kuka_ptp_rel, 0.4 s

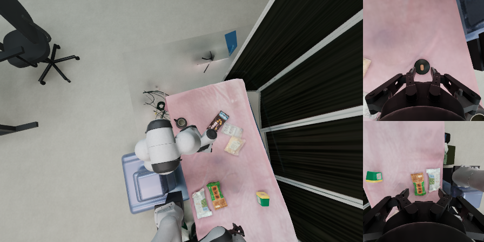R joints 0 -41 0 -154 0 112 45, 321 -249 314, -2 0 -100, -100 0 2, 85. L joints -33 -3 33 -168 -20 159 79, 310 239 62, -8 -16 -98, -97 26 3, 45. Camera 140 240 1273, 3 18 -98, 99 -17 0

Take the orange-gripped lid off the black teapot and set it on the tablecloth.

L: PTP_REL {A1 7.25, A2 -8.15, A3 -4.78, A4 -0.31, A5 7.97, A6 -6.82, A7 -6.42}
L: GRIP(44.7)
